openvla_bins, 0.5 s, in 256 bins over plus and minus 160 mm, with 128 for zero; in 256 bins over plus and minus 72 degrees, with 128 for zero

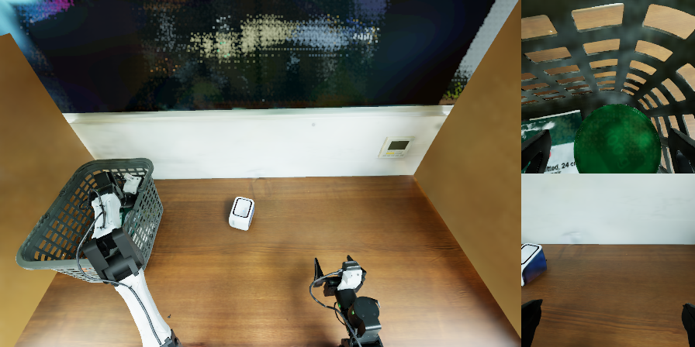R 229 278 716, -12 -65 75, 99 -5 11, 100. L -504 112 968, 10 12 99, 99 8 -10, 90. Camera 894, -2 -69 -73

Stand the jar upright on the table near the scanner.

128 128 128 128 128 128 255 128 132 131 128 128 128 229
